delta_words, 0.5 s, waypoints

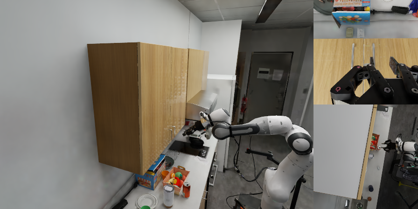R 215 566 1208, -72 61 34, -43 -1 -90, 40. Camera 1195, 0 27 96, 100 0 0

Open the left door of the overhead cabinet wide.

R left 14 up 9 away 11 tipaway 1 ccw 1 tipleft 2
